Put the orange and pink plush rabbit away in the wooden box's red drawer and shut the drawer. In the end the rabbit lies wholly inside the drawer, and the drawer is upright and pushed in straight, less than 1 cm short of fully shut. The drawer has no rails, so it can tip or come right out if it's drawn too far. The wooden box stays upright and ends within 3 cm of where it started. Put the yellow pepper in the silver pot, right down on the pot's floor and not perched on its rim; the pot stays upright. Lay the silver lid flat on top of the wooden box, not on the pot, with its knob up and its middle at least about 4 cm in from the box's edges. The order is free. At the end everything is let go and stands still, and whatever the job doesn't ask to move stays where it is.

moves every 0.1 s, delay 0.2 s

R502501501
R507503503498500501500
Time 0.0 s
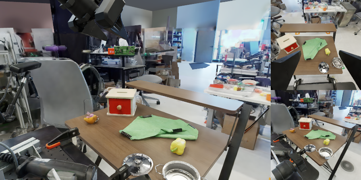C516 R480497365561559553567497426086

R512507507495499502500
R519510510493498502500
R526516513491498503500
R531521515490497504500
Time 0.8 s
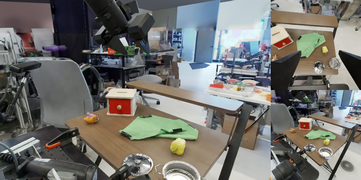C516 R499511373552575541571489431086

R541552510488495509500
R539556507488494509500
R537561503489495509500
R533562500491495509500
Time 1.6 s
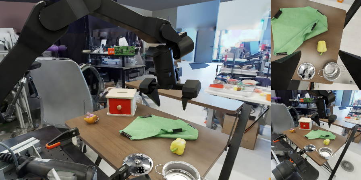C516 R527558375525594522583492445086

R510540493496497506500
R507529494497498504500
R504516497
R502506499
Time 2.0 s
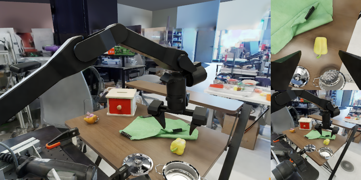C516 R530575372515597518586496449086

hold
hold
hold
hold
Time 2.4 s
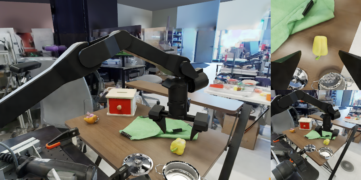C516 R530577372514597517586496449086

R502505501500500500479
R503511501500500501479
R504514502500501500490
R503512502500501500510
R502512502
R502513502
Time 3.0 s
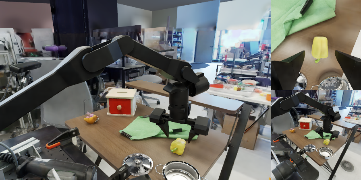C516 R532582372514597518586497449066

R502515503
R502514503
R502510502
R501507502
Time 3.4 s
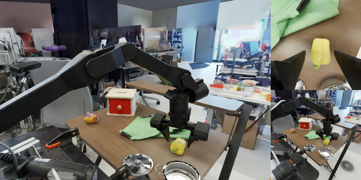C516 R532587373514597518586497449066

R501503501500500500462
R501501499500500500462
R501500499500500500476
R500500500500500500491
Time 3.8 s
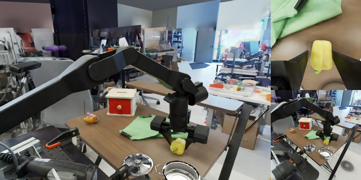C516 R532589373514597518586497449038

R500500500500500500492
R500500499500500500492
R500500501500500500492
R500489500
R500478499
R497471482496506502490
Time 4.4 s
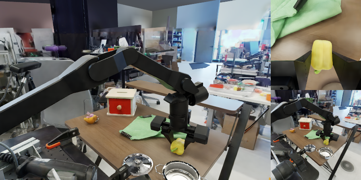C516 R532588373514597518586497449037

R494470464492513506490
R495483473494510505490
R498494491498503501490
hold
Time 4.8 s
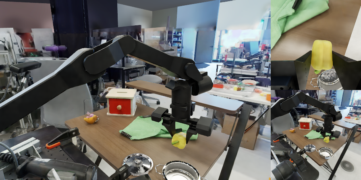C516 R531577363510599508579498438036

hold
R501499499
hold
hold
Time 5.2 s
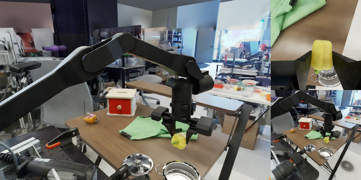C516 R531577365511599509580497440036

hold
R500500493499501501490
R499499474498503502490
R496499452496506503490
R491500441495507503490
R488500446495507503490
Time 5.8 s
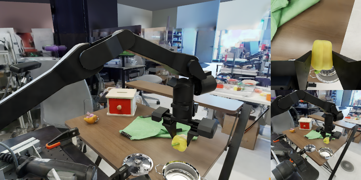C516 R530577355508599507578498437036

R491500463497505502490
R495500484
R499500497
hold
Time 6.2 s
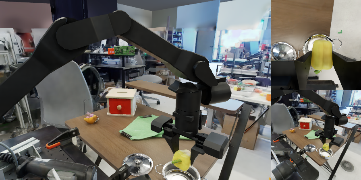C516 R526576340506600502573497432036

hold
hold
hold
R500506500
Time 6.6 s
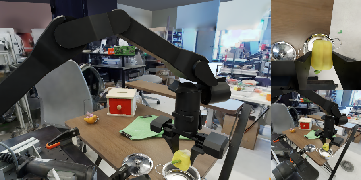C516 R526576340506600502573497432036

R500513500
R500516499
R500516499
R500514500
R500514500
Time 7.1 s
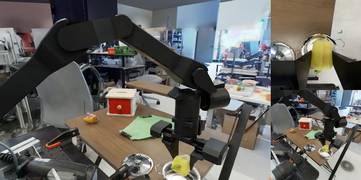C516 R526581340506600502573497432036

R500512500
R500509500
R500506500
R499505500
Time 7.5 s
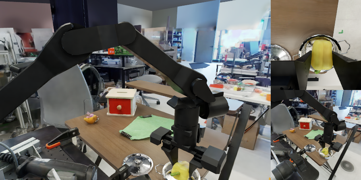C516 R526586340506600502573497432036

R499503500500499500514
R500501500500499500511
R500500500500500500507
R501500500500500500495
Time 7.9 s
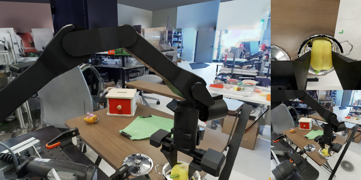C516 R526587340506600502574497432051

hold
hold
hold
hold
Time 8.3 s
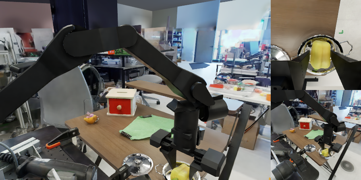C516 R526587340506600502574497432046

R499484500
R498468499
R483463508500508501494
R469467516499516502494
R477483513499512502500
R492495504500504501500
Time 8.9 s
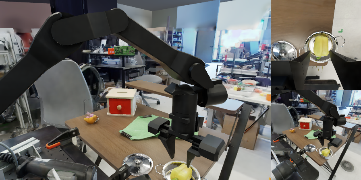C516 R520575343505600501566497425036

R500500498
hold
hold
hold
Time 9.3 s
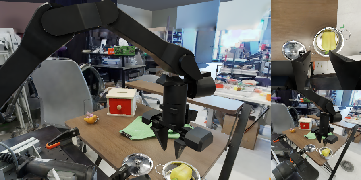C516 R518573344504600500564498423040

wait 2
R494502505
R479507515500503500500
R460512526499506501500
R447515529499507502500
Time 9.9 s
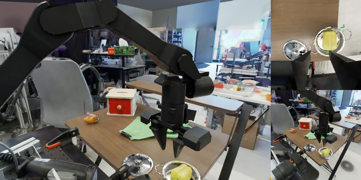C516 R515574346504600500563498422040

R448514523500507501500
R464510513500505501500
R485504505
R497500501
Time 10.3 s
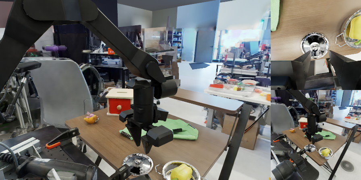C516 R496579356503600499555497417040

hold
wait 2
R500506500
R500513500
R500516500
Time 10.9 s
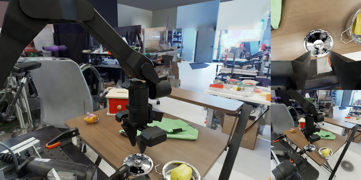C516 R496579356503600498555497416040

R500516501
R500515501
R500515501
R500510501
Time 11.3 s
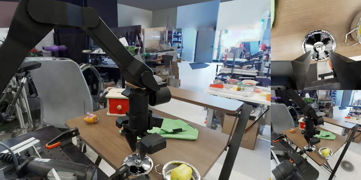C516 R496585356503600498555497416040

R500507500
R500506500
R500506500
R499505500
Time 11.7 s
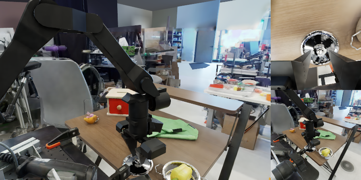C516 R496589356503600499555497416040

R500503500500500500495
R499503500500500500495
R500501500500500500471
R500501500500500500475
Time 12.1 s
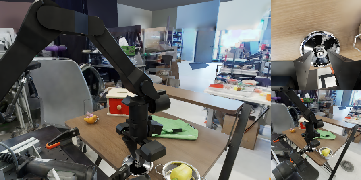C516 R496590356503600499555497416033

R500501500500500500486
R500501500500500500494
R500500500500500500494
R500500500500500500494
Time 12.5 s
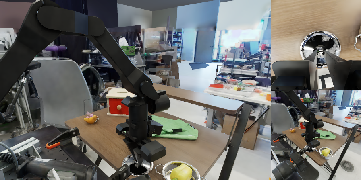C516 R496590357503600499555497417015

R500494500
R500488500
R497475512
R494466523
R490464537505495496490
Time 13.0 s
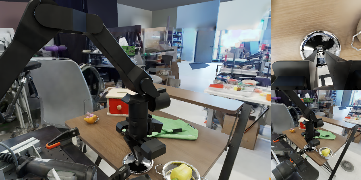C516 R496586358503600499555497417015

R488467545511491492490
R493481529508493494490
R498493509503498498490
hold
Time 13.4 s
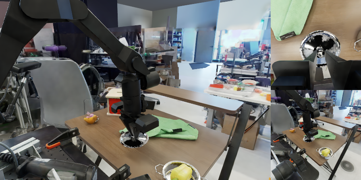C516 R492574373510599509562501421015

hold
hold
hold
hold
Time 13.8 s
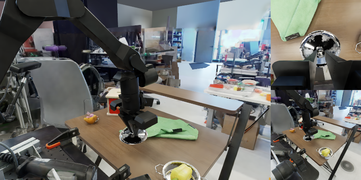C516 R492574372510599508561500421015

R502498509501498498490
R505493536505493494490
R506485570511487488490
R501476600517482484490
R488467618520479482490
R472460624522478482490
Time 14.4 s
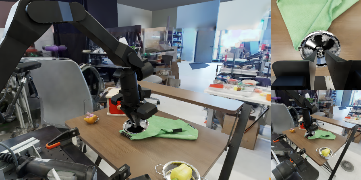C516 R494569396521595523573500431015

R457456618523479484490
R449457602522482487490
R452463576518486491490
R467476544511491495490
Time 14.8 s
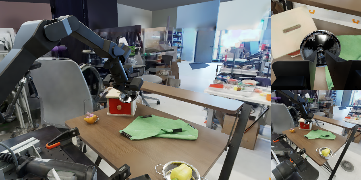C516 R480554444529576557590499456015

R487490517504496498490
R499498503
hold
hold
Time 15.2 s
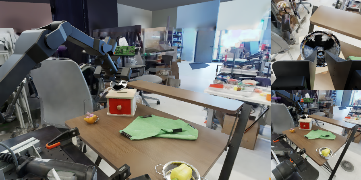C516 R472549455528570566593498463015

hold
hold
R500505500
R502512500
R502516500
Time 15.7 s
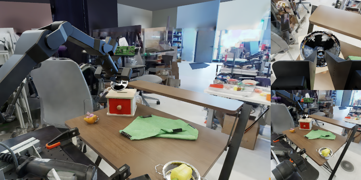C516 R472549455528570566593498463015

R503512500
R502510500500501500508
R500508500
R502507502
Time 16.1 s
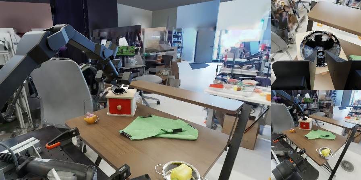C516 R473554455528570566593498462015

R502507505
R503508507
R502509507
R502510505500500500508
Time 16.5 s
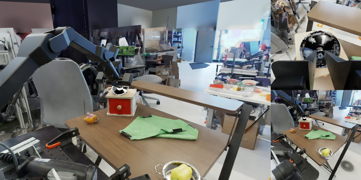C516 R474556457529569567593498463016

R502510505
R501511504
R501512503
R501510502499500500509
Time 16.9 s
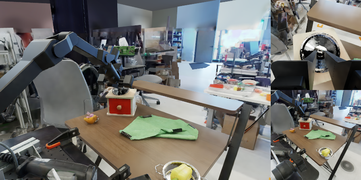C516 R475559459529568567593498463017

R501508502
R500506500499500500515
R499503499499500501515
R500500499500500500509
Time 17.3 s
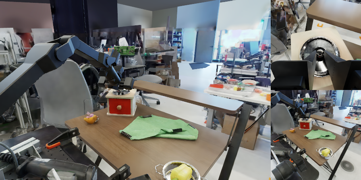C516 R475562460529569567593498462023

R500501500
R499493496500500500508
R497484493500500500508
R497477477498493500509
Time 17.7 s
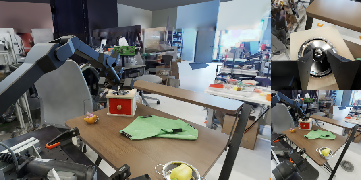C516 R475561459529569566593498462035

R497473463496486500500
R498472456496482501506
R498472456496482501505
R498483474498489500500
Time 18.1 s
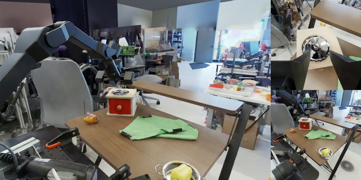C516 R474550447518572567597497477044

R499495491499497500500
R499502500
hold
hold
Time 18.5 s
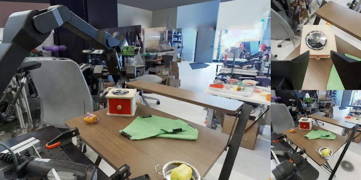C516 R473545441511573568599498487047

hold
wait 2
R500507499
R501522499
R501541496
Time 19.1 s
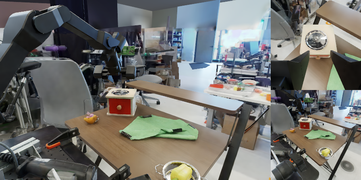C516 R473546441511573568599498486047

R501553492
R499554489
R497546487
R498529490
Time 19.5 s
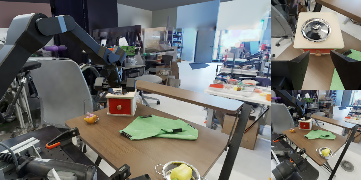C516 R473565438511573567599498486047

R499512496
R500502500
hold
hold
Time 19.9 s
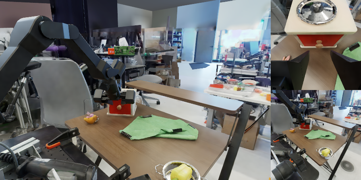C516 R472572435511573567599498486047

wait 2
R501504504
R501508508
R500510511
R500511511
R501511510
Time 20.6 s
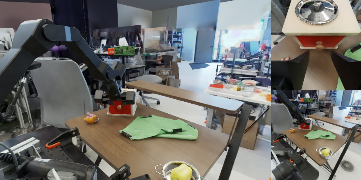C516 R472575438511573568599498487047

R502511510
R501509509
R501505507
R500503504
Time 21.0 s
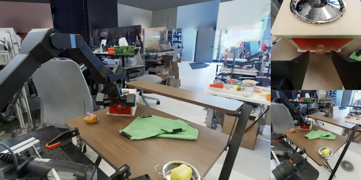C516 R473579442511573568599498487047

R500502502500500500468
R500502500500500500468
R501500500500500500481
R500500500500500500495
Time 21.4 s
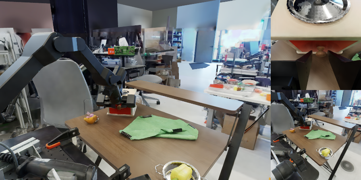C516 R473580443511573568599498487020

R500500500500500500495
R499501500500500500495
R500501495500500500505
R498501492
R499500488
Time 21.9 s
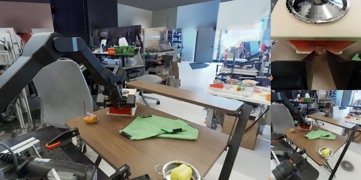C516 R473580442511573568599498487020

R499500486
R499501485
R499501485
R498500485
